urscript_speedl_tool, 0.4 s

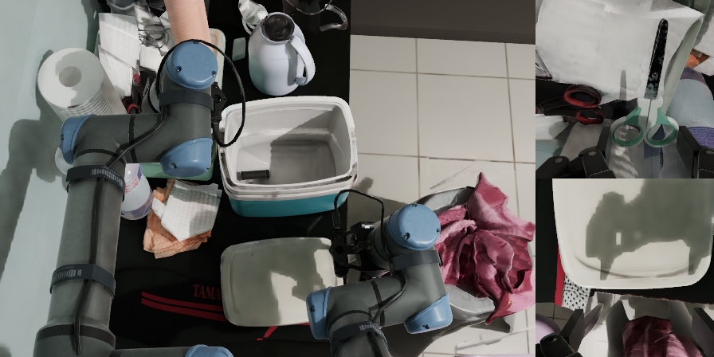R 170 1305 291, -21 98 -1, -8 0 100, 88. L -227 1159 531, -37 92 8, 13 13 -98, 57. Camera 1382, 0 94 35, 100 0 0

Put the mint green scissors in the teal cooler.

speedl(in_tool([0.000, 0.000, 0.000, 0.00, 0.00, 0.00]), a=5) # right
rq_move(0) # right
speedl(in_tool([0.112, 0.016, -0.166, -0.04, 0.06, 0.01]), a=5) # left
rq_move(205) # left
